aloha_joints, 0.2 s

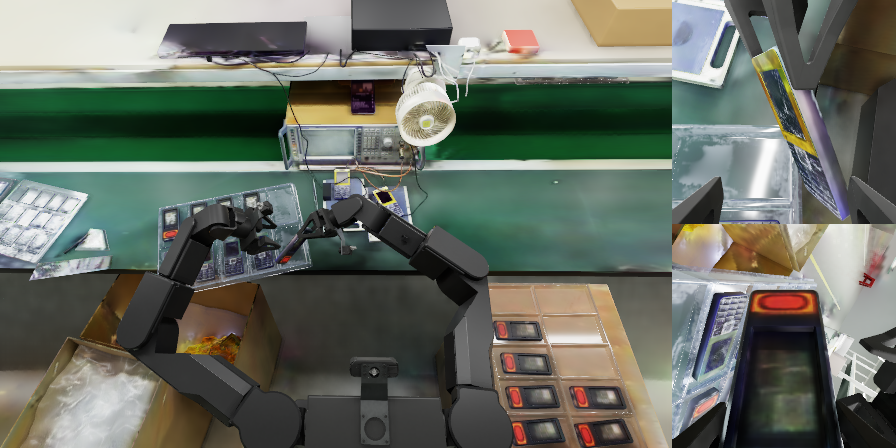R joints -86 6 71 -67 47 14 -61, 486 169 913, -23 85 -47, -48 32 82, 53. L joints 91 -58 -73 80 110 -50 -72, 465 251 936, 18 -69 -70, -97 -25 0, 64. Camera -123 48 1860, 56 3 -83, 2 -100 -3
[1.592, -1.016, -1.280, 1.397, 1.916, -0.880, -1.262, 0.64, -1.502, 0.101, 1.244, -1.166, 0.823, 0.246, -1.064, 0.53]

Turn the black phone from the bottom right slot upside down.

[1.580, -1.011, -1.288, 1.410, 1.891, -0.873, -1.212, 0.64, -1.467, 0.107, 1.267, -1.113, 1.037, -0.192, -1.086, 0.42]
